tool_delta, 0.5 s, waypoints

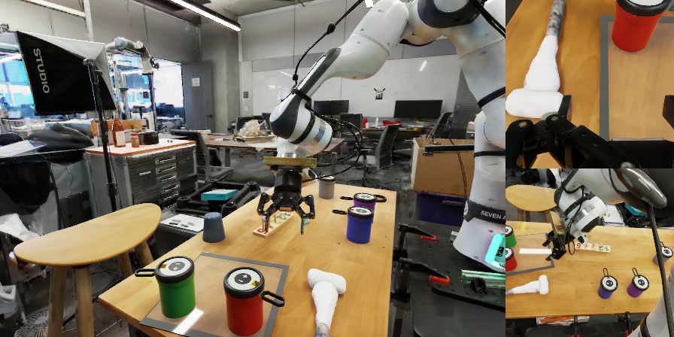R 75 307 594, -15 70 -70, -97 2 24, 82. Camera 426, 0 23 97, 100 1 0

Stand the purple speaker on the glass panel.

R392378373454500541501
